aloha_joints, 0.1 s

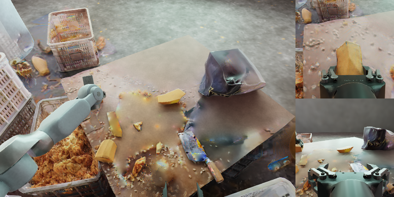R joints -103 78 33 129 9 -13 -4, 426 -202 166, 96 16 -23, 17 -99 1, 102. L joints 0 -82 26 -22 -83 25 -41, 830 288 41, 59 30 -75, 45 -89 0, 67. Camera 187 -134 866, 63 13 -76, 20 -98 0
[0.004, -1.427, 0.448, -0.386, -1.449, 0.444, -0.712, 0.66, -1.803, 1.360, 0.574, 2.253, 0.156, -0.235, -0.077, 1.00]

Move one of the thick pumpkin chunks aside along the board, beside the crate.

[0.005, -1.430, 0.449, -0.382, -1.451, 0.447, -0.709, 0.33, -1.803, 1.360, 0.574, 2.253, 0.156, -0.235, -0.077, 1.00]
